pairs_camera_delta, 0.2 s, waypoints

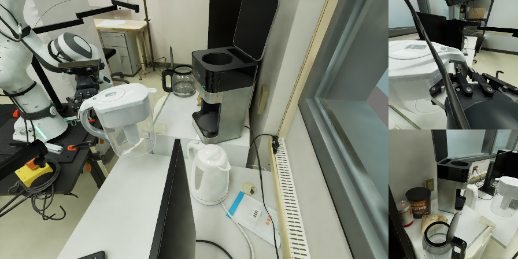R -381 -46 694, 19 85 -49, -98 13 -15, 26. Camera 645, 0 -75 -66

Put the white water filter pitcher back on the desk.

position x=+2 y=+57 z=+46 rotation rx=+1.2 ry=-0.6 rz=-0.2 grip=-26
